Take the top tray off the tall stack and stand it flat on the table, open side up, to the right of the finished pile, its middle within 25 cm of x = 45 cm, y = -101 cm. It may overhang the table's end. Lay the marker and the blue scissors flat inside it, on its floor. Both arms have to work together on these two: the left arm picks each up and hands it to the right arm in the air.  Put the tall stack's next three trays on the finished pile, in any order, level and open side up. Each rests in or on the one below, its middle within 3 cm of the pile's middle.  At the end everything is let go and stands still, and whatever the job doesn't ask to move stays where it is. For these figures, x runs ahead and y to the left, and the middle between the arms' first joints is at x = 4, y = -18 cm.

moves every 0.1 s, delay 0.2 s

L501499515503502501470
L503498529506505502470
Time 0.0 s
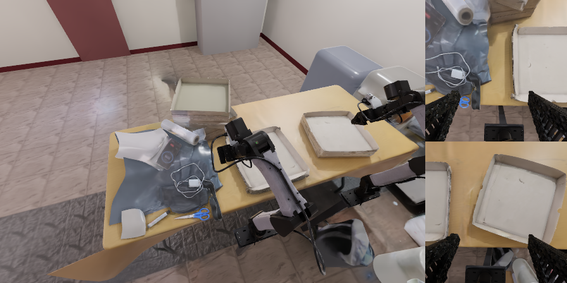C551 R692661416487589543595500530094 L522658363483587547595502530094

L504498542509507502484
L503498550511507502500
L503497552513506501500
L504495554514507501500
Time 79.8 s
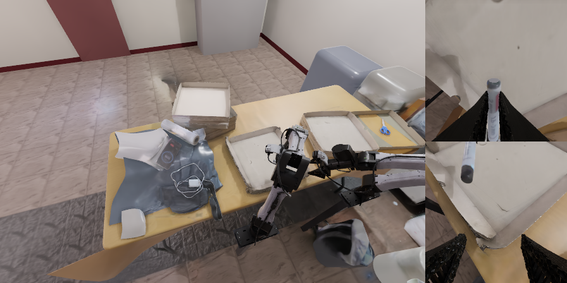C551 R634719377437574523537502593076 L595713386490599504533499595015

R462460514508500516500 L512490503499502504490
R466460515508501515500 L504490498499500504490
R469461517507502514500 L499490495499500504490
R470463517507502513500 L498490495500499504490
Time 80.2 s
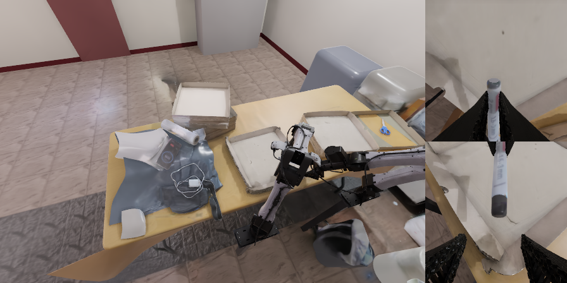C551 R628719378435572522534502594076 L601713389489599504536500593015

R472464516506502513500 L499491497500499503490
R473464516506502513500 L499491497500499503490
R473464515506502513500 L499491497500500503490
R473464515506502512500 L499492497
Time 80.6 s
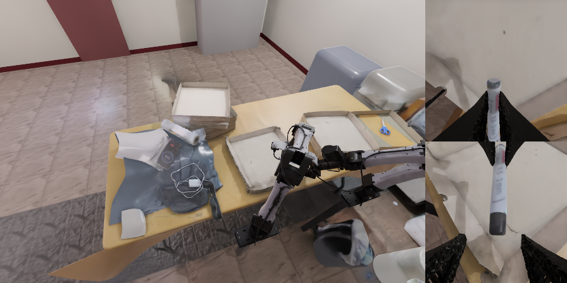C551 R624719379434572523534501594076 L601712389489599503535501594015

R475464514506502512500 L499496497
R478464514506503512500 L498498498
R481465513506503512500
R483465513506503512500
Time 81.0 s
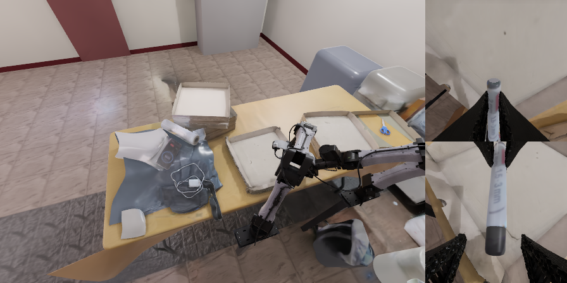C551 R621719380434571522533501594076 L601710388487599503535502594015

R483466512506502511500
R483466512506502511500
R485469511505502510500
R490477508503502508500
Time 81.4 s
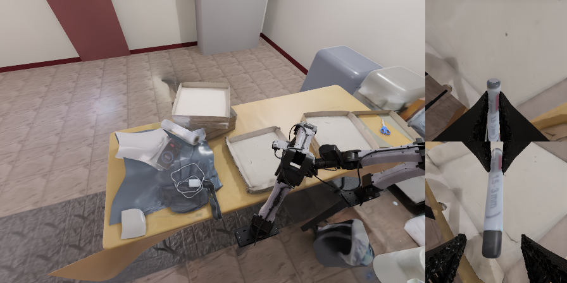C551 R619717381431569524534501594076 L601710388486599503535502594015

R496486504502501505500
R500492502
R501495501
hold
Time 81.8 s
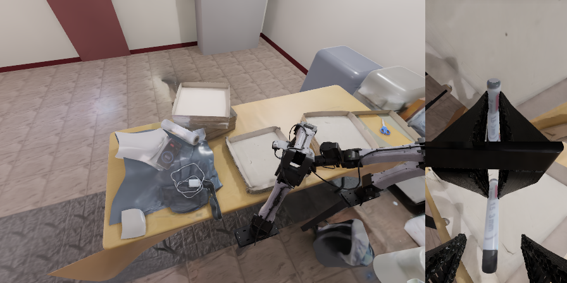C551 R617711382427563527535500594076 L601710388486599503535502594015

hold
R501502499
R501502499
R501502499
R501502499
R501502499
R501502499
R501502499
R501502499
R501502499
R501502499
R501502499
R501502499
R501502499
R501502499500500499460
R501502499500500499460
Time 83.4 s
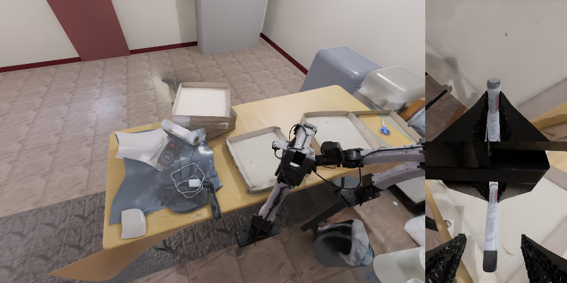C551 R617710382427562527535500594076 L601710388486599503535502594015

R501502500500500499460
R501502500499500499463
R501502500499500499473
R501502500500500499485
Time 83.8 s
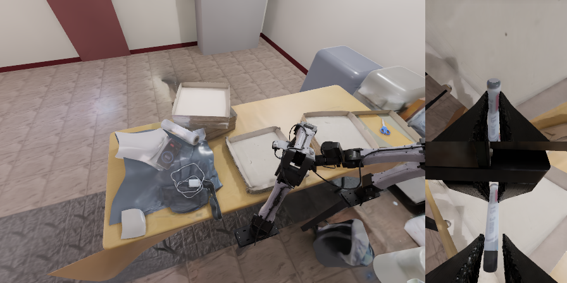C551 R616710382427562527535500594016 L601710388486599504535501594015

R501502500500500499485
R501502499500500499485
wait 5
L500500499500500500540
L500500499500500500540
L500500499500500500539
R499498501 L500500499500500500512
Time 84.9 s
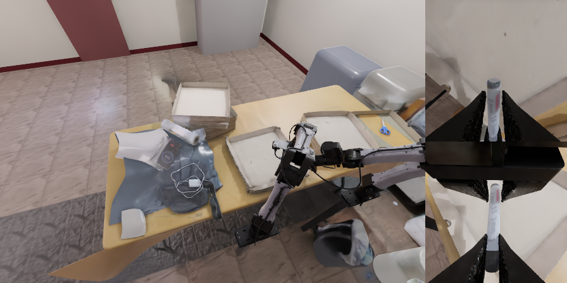C551 R617711382428564527535500594015 L601710388486599504535501594053

R498498502 L500500500500500500505
R498498502
R498498501
R498498501
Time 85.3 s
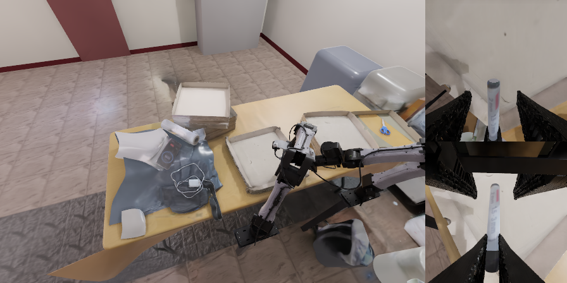C551 R617711382428564527535500594015 L601710388486599504535501594064

R498498501
R498498501
R511499496 L495487501
R524500491 L490474503
R537497497500503501490 L483473504500502501500
R543494505500505501490 L476479503499505503500
R543496512499506499490 L469489500497506506500
R545502511497505497490 L470490500499508506500
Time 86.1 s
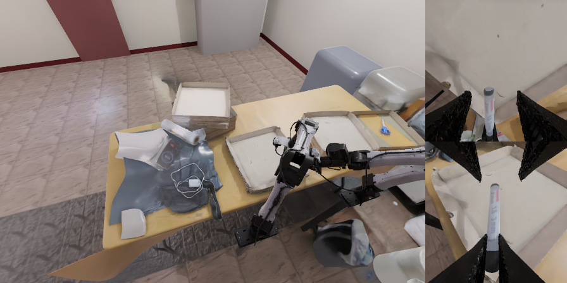C551 R625708383426560531539499592015 L600704391488599507537498593064

R545506507496503495490 L473488500501510507500
R543508505495502495490 L474487500503512507500
R542508503495501496490 L474487499503512507500
R542508502494501496490 L474485500505512507500
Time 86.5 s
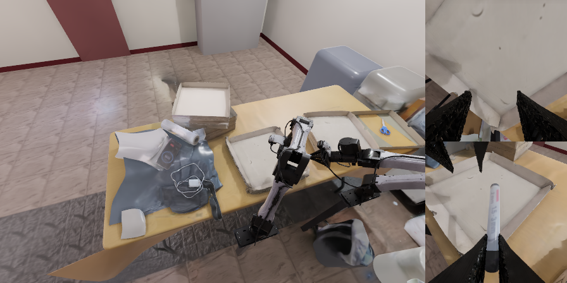C551 R639704391430558541549497587015 L594705392484599505544503590064

R540508501494500497490 L476483503507512506500
R538507501494499497490 L477484504508512505500
R536505501494499498490 L477484506508512505500
R533502501494498499490 L478485507508511505500
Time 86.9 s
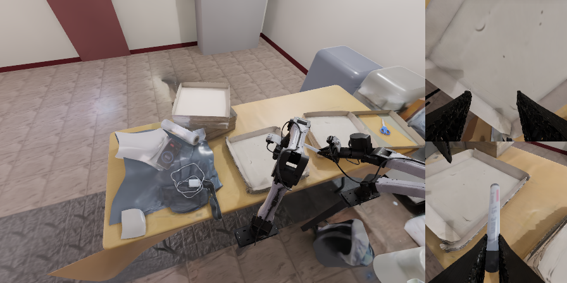C551 R654703397436560548558497582015 L588703391480598507554505584064

R531496503496498501490 L478485508508511505500
R529490505498497502490 L479485507509512505500
R527489505498497503490 L479485507509512505500
R527490505497497503490 L479484507510512505500
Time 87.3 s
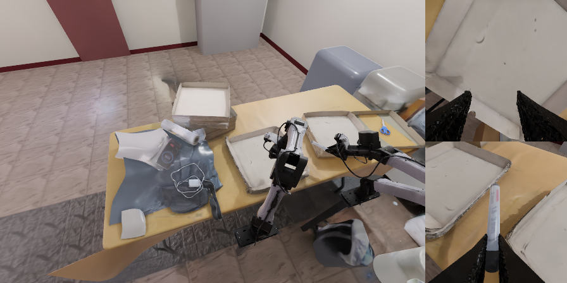C551 R669704403442563552565497576015 L584703392478597512562505578064

R526492505497497503490 L479484509510512505500
R525492506497497504490 L479484509510511505500
R525491506498497504490 L479484510510511505500
R525490508498498505490 L479483511510511505500
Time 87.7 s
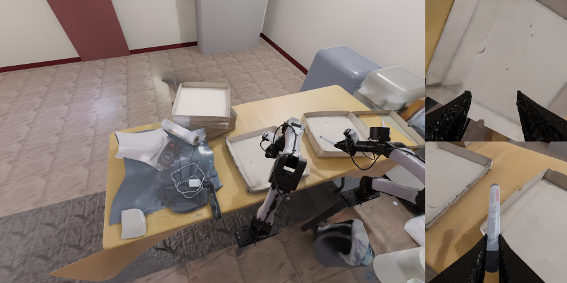C551 R682702408447564555570497571015 L579701393476595518571504571064

R525489508499498505490 L479483511511511505500
R525490509499499506490 L479482511511511505500
R525490509499500506490 L478481512511511505500
R524490509499500506490 L479480513512511505500
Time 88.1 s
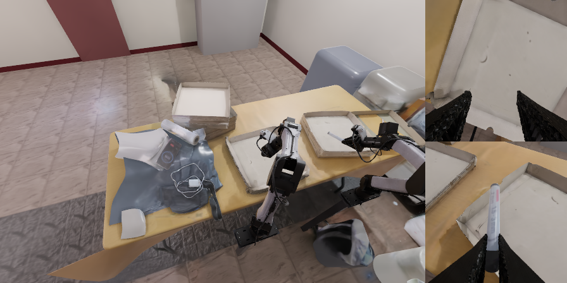C551 R695701414451565558574496567015 L574700394475594524578504563064

R525491510499500507490 L478480514512511505500
R527492511499501507490 L478480515512511505500
R526493510499501507490 L478478516512511505500
R526494510499502507490 L478477517513511505500
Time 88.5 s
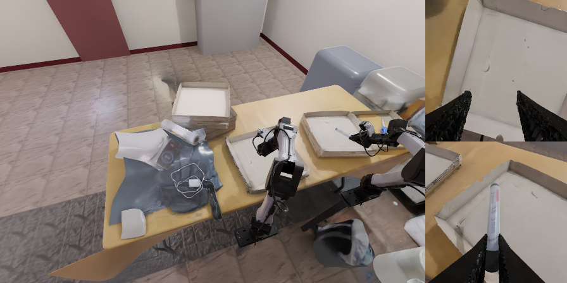C551 R708699420455565561578495562015 L569698396476592531584504555064

R526494511499502508490 L477476518513511504500
R526495511499503508490 L478475518513511504500
R527497512499503509490 L478474521514511504500
R528497512500503509490 L480473521514511503500
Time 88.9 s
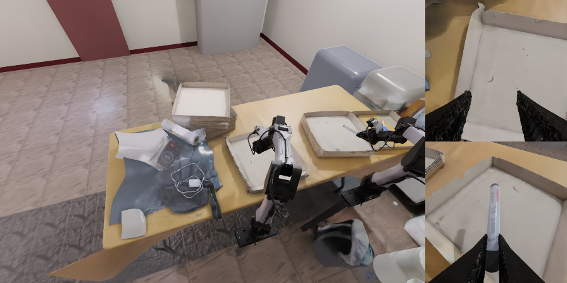C551 R721699425460565564582494557015 L562695400476589538588504547064

R528498512500503509490 L482473522514511502500
R528498512500504508490 L482471523514511502500
R528498513500504508490 L483470523514510502500
R528498514500504508490 L484469523514510501500
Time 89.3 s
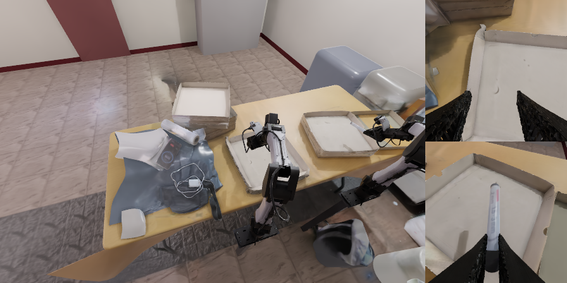C551 R734699430464565567586495551015 L555692404477586546592504539064

R531499515501505508490 L484466525515510501500
R532500515501505508490 L484462527517510501500
R532501515501506508490 L484459529518510501500
R534500516501506508490 L485457530518510501500
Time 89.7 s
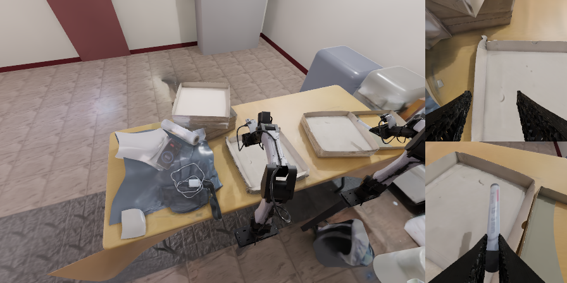C551 R746700435469565569589495545015 L549690408479584550595504532064

R534500516501506508490 L484456531518510501500
R534501516501507508490 L485458531518509501500
R534503516500507509490 L485462532517510501500
R535504516500507509490 L485467533516510501500
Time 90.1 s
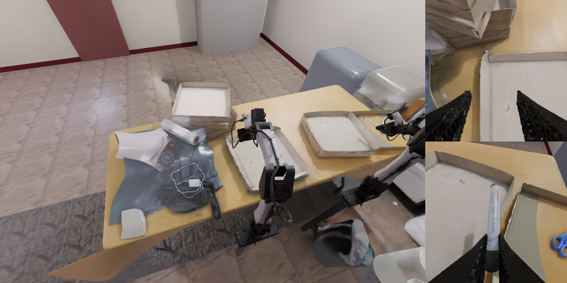C551 R759700440474565572592494539015 L543683413482579558596503526064

R536505516500507508490 L485469533516510501500
R534510515499508509490 L485472535516510501500
R533515516499509509490 L485471535516511501500
R533518517499509508490 L486470536517511502500
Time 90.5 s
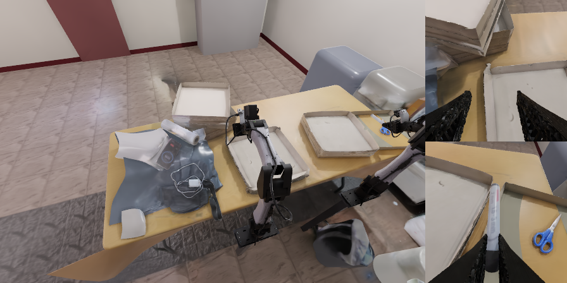C551 R772700446479563574594494532015 L538679419486575565598501520064

R528526518499510508490 L486470538517511502500
R525533518499511507490 L487471539517511502500
R521536518499511507490 L488472539517511501500
R513541518500510506490 L488475538517510501500
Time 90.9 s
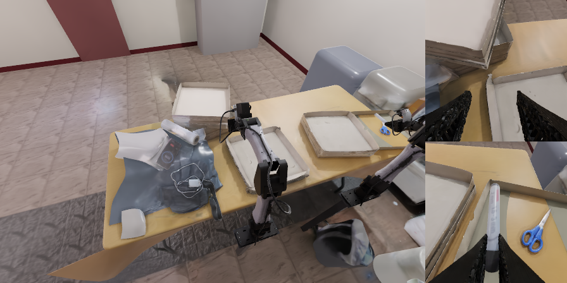C551 R782706451484563576597496524015 L533677427491570571599500512064

R506545518500509505490 L490476538518510501500
R500547516500508505490 L491477538518510501500
R495540513500505506490 L494476531516509501500
R495537509500504506490 L495476528515508502500
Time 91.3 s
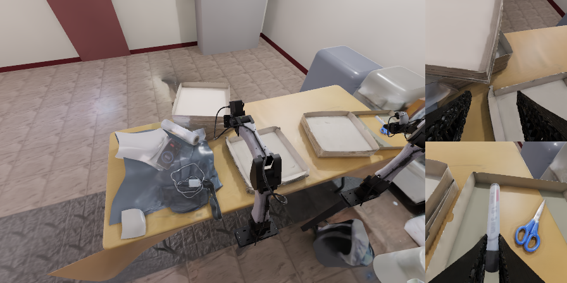C551 R787715456492563577599496514015 L529677435497566575600498505064

R497533506500503505490 L496475526515507502500
R497533504500502505490 L496476526515506502500
R494534503499501506490 L495478524514505501500
R491533502498501506490 L495479521513504501500
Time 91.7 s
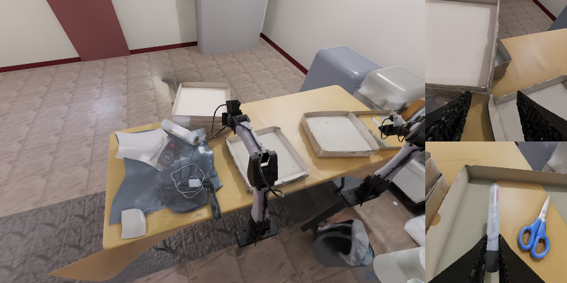C551 R788722458495562578599495510015 L528677439501562579600498500064

R490529502498501506490 L495478519512504502500
R491527502498500506490 L495477518512504502500
R491526501499500506490 L495477518512504502500
R491528500498500507490 L495478518512504502500
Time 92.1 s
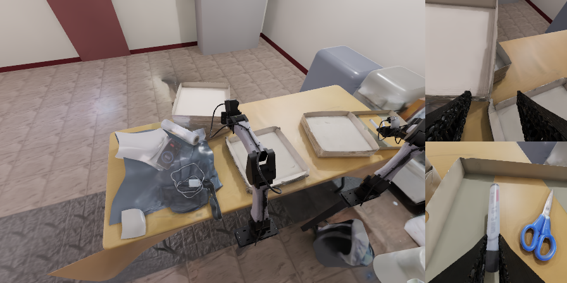C551 R788726459496562578599495509015 L528677442503560580600497498064

R491527499498500507490 L495479517511503502500
R491524499498500507490 L496479515511503502500
R490522499498500507490 L496479513511503501500
R489520499498500506490 L496479512511502501500
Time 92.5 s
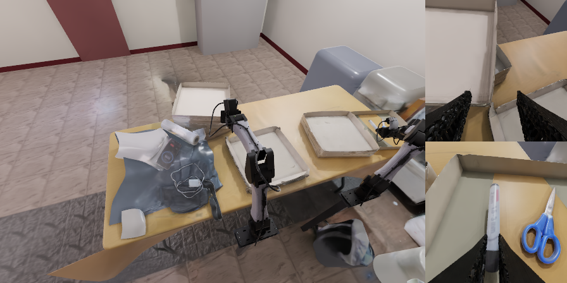C551 R788728459496562579600495508016 L527677444504559580600498496064

R489520498498499507490 L496479511510502501500
R489520498497499507490 L496480511510502502500
R489519498498499507490 L497482510509502502500
R490517498498499506490 L498486508507501501500
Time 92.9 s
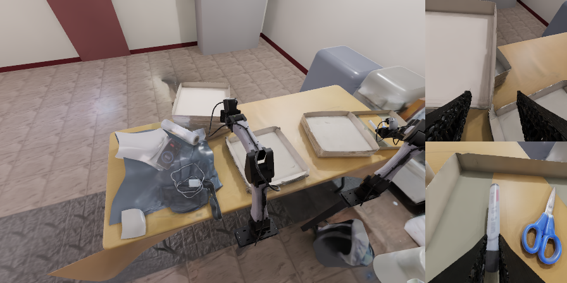C551 R788729459497562579600495508016 L527676445505557582600498495064

R491511499499499505490 L499490506505501501500
R494504500500499503490 L500494503
R496500501 L499498501
R497500500
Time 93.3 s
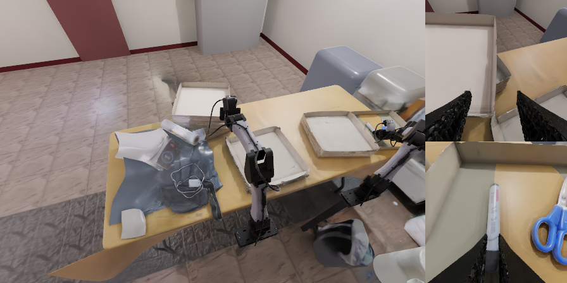C551 R786733459494563577600500508016 L526672447506551586600499494064

R498500500 L499502499
hold
hold
hold
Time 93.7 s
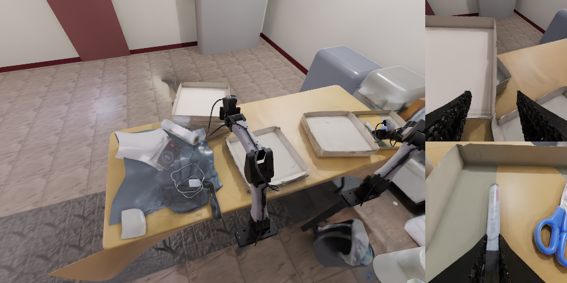C551 R785733459493563578600500508016 L526672447506551586600499494064

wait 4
R500501499500500500516 L499506507496499500462
R500501499500500500516 L499510514492499500462
R500501499500500500514 L499515519489499500480
L501521514487499500500
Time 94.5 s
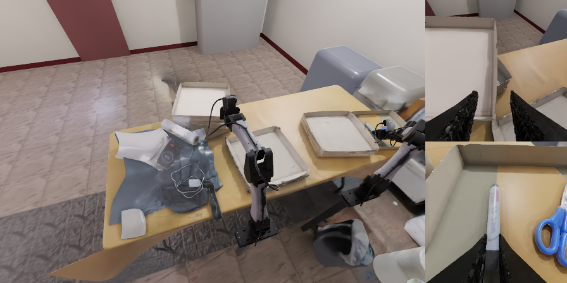C551 R785733459493563578600501509030 L525671450506550586600499494027

L501524505487498500500
L504524500488498500500
L506522499491499500500
L507518500493499501500
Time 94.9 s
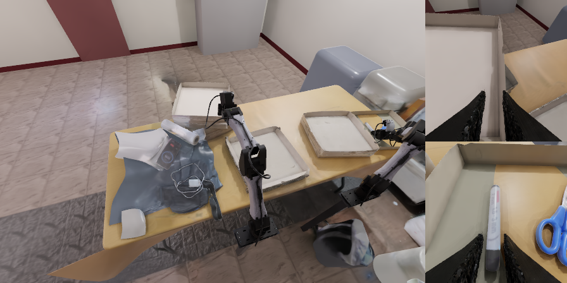C551 R785734459493563578600501509031 L523674456505556582600499495026

L507517501494500501500
L508515502495500501500
L508515501496500501500
L508515500496500501500
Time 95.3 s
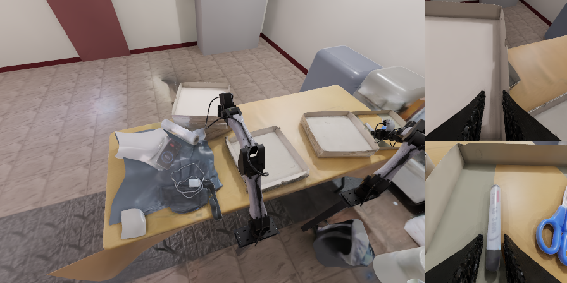C551 R785734459493563578600501509031 L522678456504559581600499496026

L508513499496500501500
L508513499496500501500
L508513499496500501500
L508512499496500500500
L508513499496500500500
L507512499497500500500
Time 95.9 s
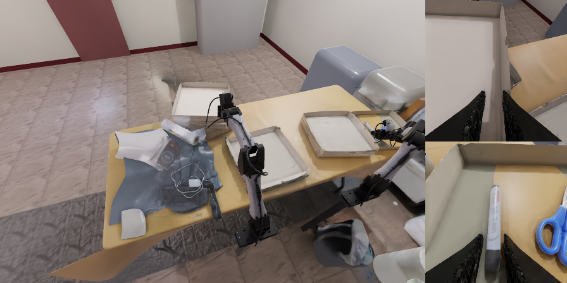C551 R785734459493563578600501509031 L523678457504559580600499496026

L504512498497500500500
L500507498
L498499500
L498499499
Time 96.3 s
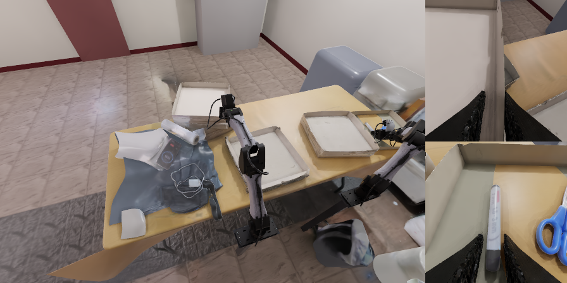C551 R785734459493563578600501509031 L525682456505562579600499495026

R501486493500500500521 L499499499500499500474
R501473486500500500521 L499499499500499500474
R500463481499500500511 L499499499500500500490
R500449480
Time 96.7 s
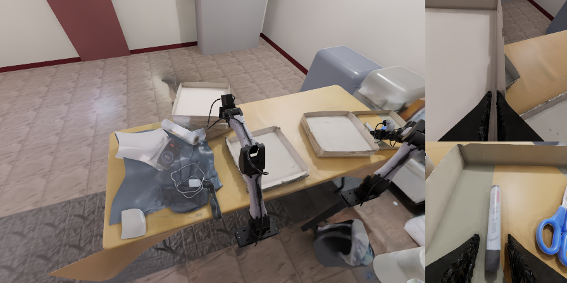C551 R785734459492562578600501509051 L525682457504562579600500495003

R501435483
R502429487502499497500
R490423489503498497500 L502486494501500500498
R481418490503497497500 L504474489503500500498
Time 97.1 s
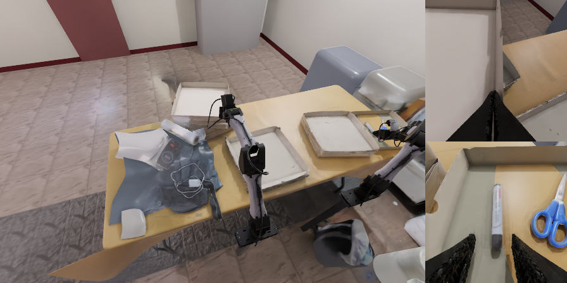C551 R784726453491565575600504508051 L525682457504562579600500495003

R482432492503497497500 L504475489
R474442494503496497500 L508470484503502500498
R468455494501496498500 L512464481504504500498
R460460494500496499500 L515460478505506500498
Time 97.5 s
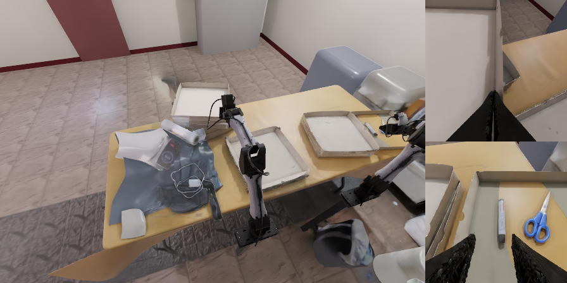C551 R781709451492564577600502509051 L525682455504562578600500495003

R454459494500495498500 L521459475505509500498
R455456494501496497500 L525460475506511500498
R459457493501497497500 L527460476507513501498
R460460492 L530462477508514501498
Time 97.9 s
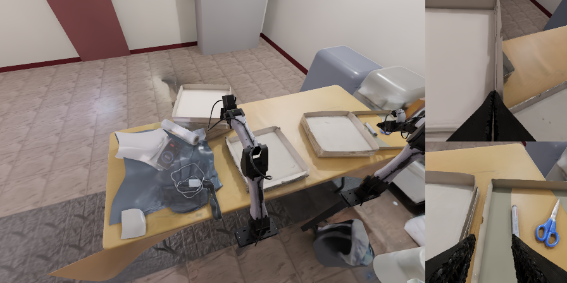C551 R768703450486564576599503515051 L528680449507564576600498492003

R460462491499499498500 L533464478508515501498
R461465490 L534465479509516501498
R461464490499500498500 L535466480509517501498
R460465489499500498500 L534467480509517501498
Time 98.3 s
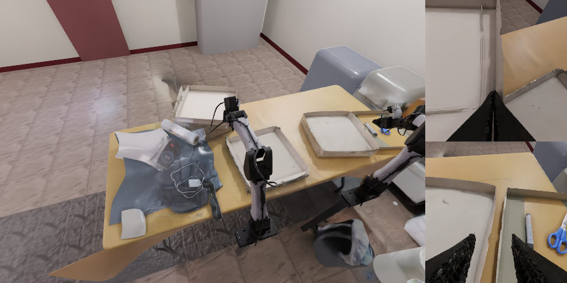C551 R756694450483563576598502520051 L534679442515565574599497483003

R462466489498500498500 L533467480509517501498
R462466489498500498500 L534467479509517501498
R461467488 L535468478509517501498
R462467488499501498500 L534468477509517501498
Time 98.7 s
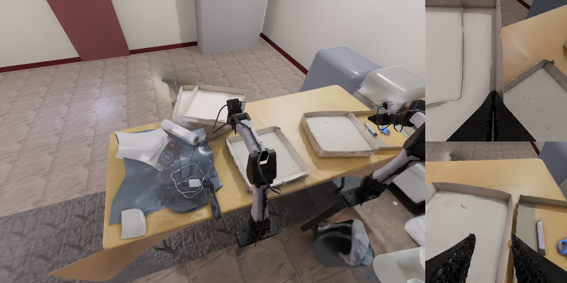C551 R743687449480564574597502524051 L541679437523565572596496472003

R461468488499501498500 L534469477508517500498
R462469488499501498500 L534469476508517500498
R463471489499501498500 L533470476508516500498
R463472491499501498500 L534471475508517500498
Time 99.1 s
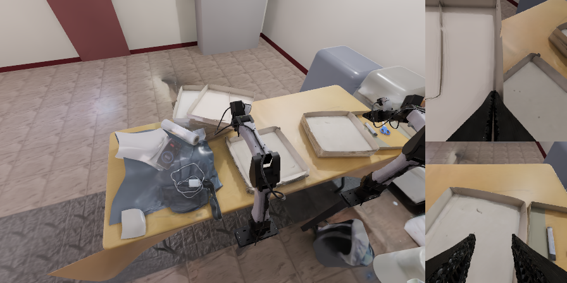C551 R729681449477565573596502528051 L548678431532565569592496462003

R462472494 L535472474508517500498
R464472496500502498500 L534473475507517499498
R464470498501502497500 L534473474507517499498
R466468501503503497500 L534474473507517499498
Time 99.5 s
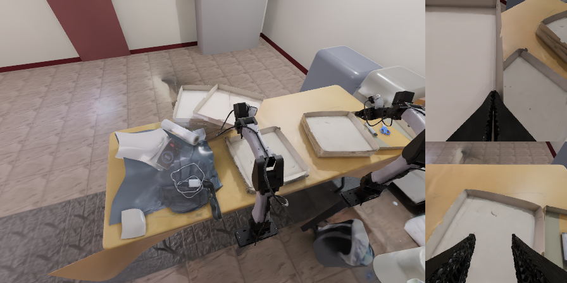C551 R715678449473567569594504533051 L555678425539565565587496452003

R467466503504503496500 L533475473507517499498
R467465504505503496500 L534475472506517499498
R467464505505503497500 L534476472506517498498
R469466505505503497500 L532476472506516498498
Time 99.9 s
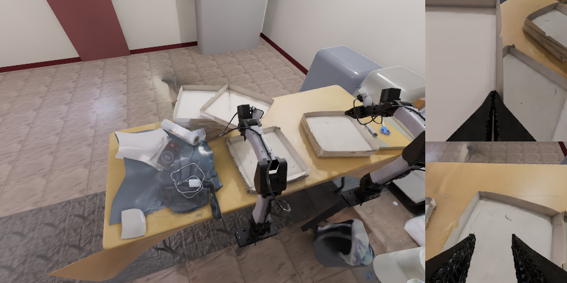C551 R700677450471569566593504536051 L562678420546565560581496442003

R469469506504503497500 L532476471506516498498
R469474508503504497500 L533476471506516498498
R469478509502504498500 L532477471506516498498
R469480510501504498500 L532477471507516497498
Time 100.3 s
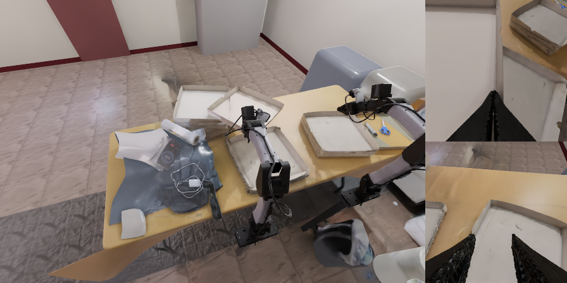C551 R686671452469568567592502540051 L569678414552566554574496433003

R469480510501504498500 L531477471507515497498
R470478510502504498500 L531477471507515497498
R469478509503503498500 L532477471507515497498
R469478508503504498500 L531477471507514497498
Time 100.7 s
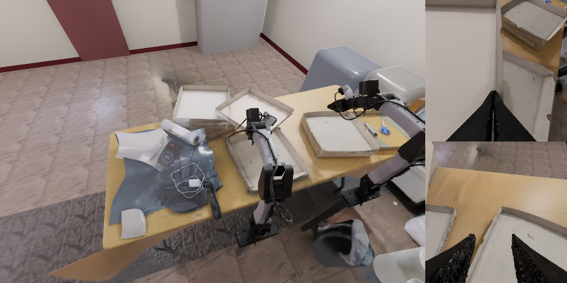C551 R672669456467569564590503543051 L576678407558566548567495426003

R470479508503504498500 L530478472506514496498
R468480505503504498500 L530478471506514496498
R468482501502504498500 L530478471506514496498
R469483499502505498500 L529479471506513496498
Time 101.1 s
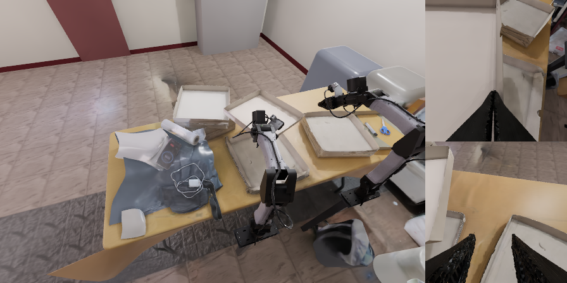C551 R658667458465569563589503546051 L583678401562566543560496420003

R470490495502506498500 L529478470506513496498
R474497493502507498500 L528478471506513496498
R478500492502507498500 L527478473506513496498
R489498497503507498500 L521479478506511495498
